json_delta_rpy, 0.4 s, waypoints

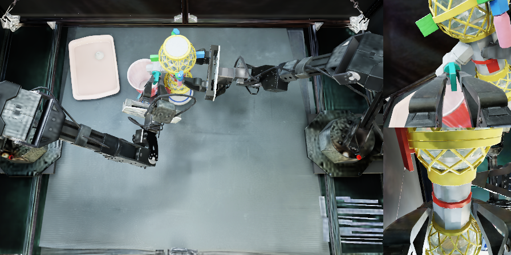R 177 15 170, 11 99 1, -99 11 1, 46. L 144 77 159, 100 -9 -1, -9 -91 -42, 7. Camera -207 -15 934, 27 -1 -96, 0 -100 1

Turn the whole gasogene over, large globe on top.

{"right": {"position": {"x": 0.1, "y": 0.0, "z": 0.0}, "rotation": {"roll": 0.1, "pitch": 0.0, "yaw": 0.1}, "grip": 0.00}, "left": {"position": {"x": -0.3, "y": -2.0, "z": -0.2}, "rotation": {"roll": 31.3, "pitch": -3.2, "yaw": -1.0}, "grip": 0.00}}
